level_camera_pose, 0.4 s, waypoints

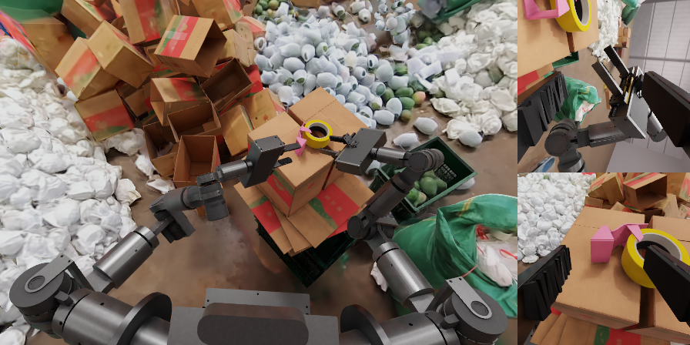R 241 856 592, -67 51 54, 62 0 78, 58. L 108 803 521, 80 35 49, 30 -93 19, 60. Camera 2031, 1 87 49, 100 -1 0
R560714398433551554562500578058 L527701380580535549530407519060

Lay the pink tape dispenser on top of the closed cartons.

R561713398433551554563500578057 L527701380580535549529406519060
